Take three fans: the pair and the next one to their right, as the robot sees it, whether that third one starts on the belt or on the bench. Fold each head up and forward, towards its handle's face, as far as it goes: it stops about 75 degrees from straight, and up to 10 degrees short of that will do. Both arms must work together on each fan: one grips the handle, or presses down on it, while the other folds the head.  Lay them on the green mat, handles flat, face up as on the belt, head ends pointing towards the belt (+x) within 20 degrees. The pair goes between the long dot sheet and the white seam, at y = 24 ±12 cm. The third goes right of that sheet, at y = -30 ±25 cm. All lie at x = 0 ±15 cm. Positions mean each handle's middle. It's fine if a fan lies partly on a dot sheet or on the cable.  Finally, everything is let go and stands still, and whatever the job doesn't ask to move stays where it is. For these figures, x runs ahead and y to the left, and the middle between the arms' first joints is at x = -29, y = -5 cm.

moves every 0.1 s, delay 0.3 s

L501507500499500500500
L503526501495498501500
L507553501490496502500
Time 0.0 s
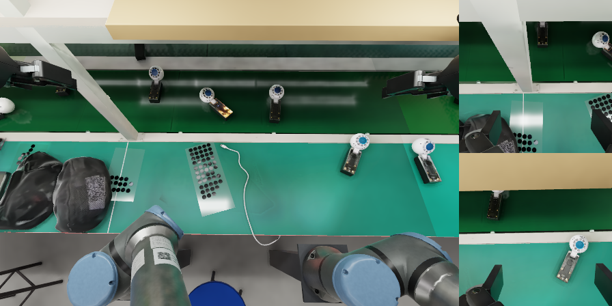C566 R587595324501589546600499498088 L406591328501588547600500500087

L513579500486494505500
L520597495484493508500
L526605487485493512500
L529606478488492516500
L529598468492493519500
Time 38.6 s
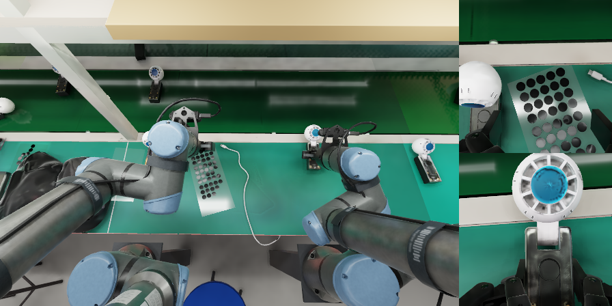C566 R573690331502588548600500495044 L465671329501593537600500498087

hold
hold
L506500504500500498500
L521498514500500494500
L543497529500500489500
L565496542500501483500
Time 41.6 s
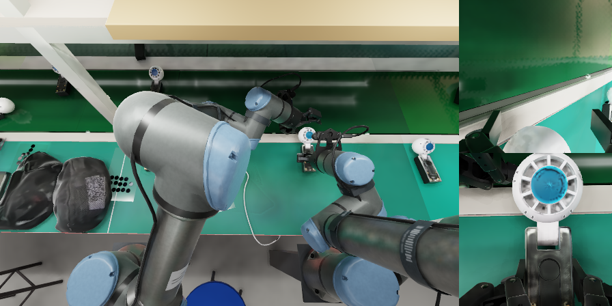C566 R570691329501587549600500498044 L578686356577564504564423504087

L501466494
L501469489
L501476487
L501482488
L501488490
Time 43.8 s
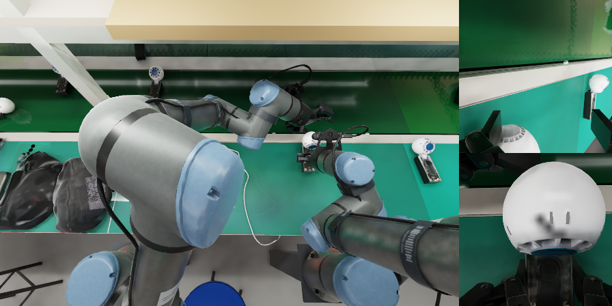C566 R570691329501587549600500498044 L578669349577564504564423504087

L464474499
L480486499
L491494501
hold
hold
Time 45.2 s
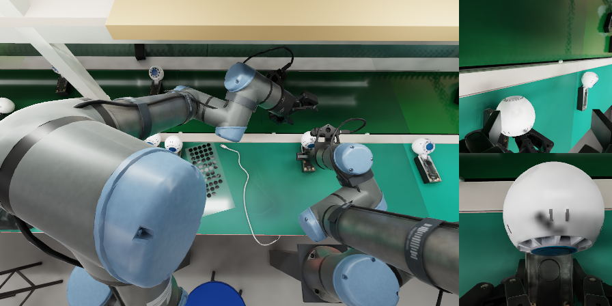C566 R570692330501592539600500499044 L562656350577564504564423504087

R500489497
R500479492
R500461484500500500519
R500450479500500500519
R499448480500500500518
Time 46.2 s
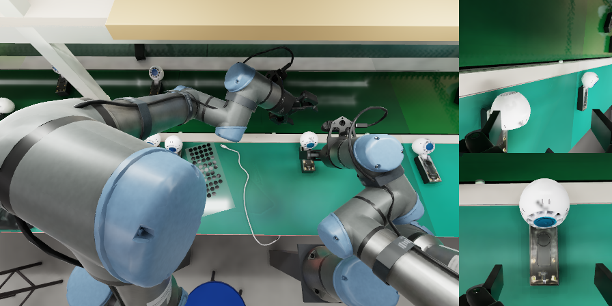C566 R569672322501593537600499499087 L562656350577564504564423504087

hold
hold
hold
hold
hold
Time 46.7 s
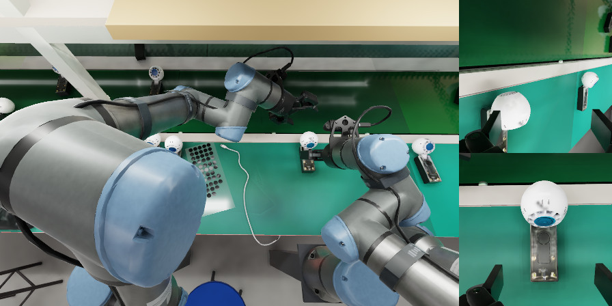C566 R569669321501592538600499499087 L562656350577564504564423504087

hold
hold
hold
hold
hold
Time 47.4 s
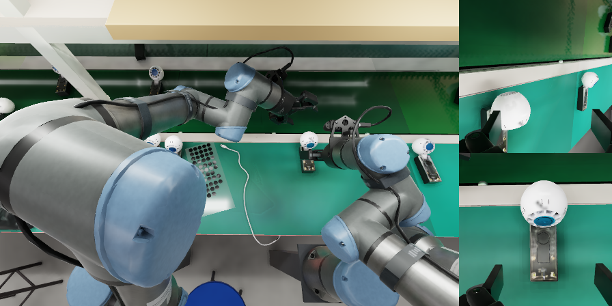C566 R569669320501592538600499499087 L562656350577564504564423504087

done
